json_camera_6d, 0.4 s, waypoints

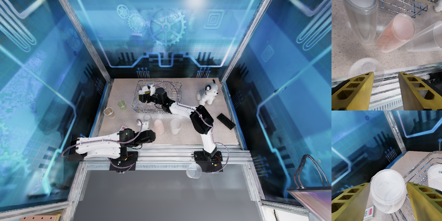R -173 -116 904, -88 -31 36, 47 -39 79, 61. L -106 170 836, 31 2 95, 95 -11 -30, 43. Camera 953, 0 -51 -86
{"right": {"position": [-0.173, -0.116, 0.904], "rotation": [0.106, -0.866, -0.489, 0.468, -0.391, 0.793], "gripper": 0.061}, "left": {"position": [-0.106, 0.170, 0.836], "rotation": [-0.095, -0.994, 0.057, 0.947, -0.108, -0.303], "gripper": 0.043}}

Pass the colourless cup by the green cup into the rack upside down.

{"right": {"position": [-0.192, -0.115, 0.950], "rotation": [-0.371, -0.638, -0.675, 0.339, -0.770, 0.541], "gripper": 0.021}, "left": {"position": [-0.095, 0.191, 0.842], "rotation": [-0.010, -1.000, -0.018, 1.000, -0.010, -0.016], "gripper": 0.042}}
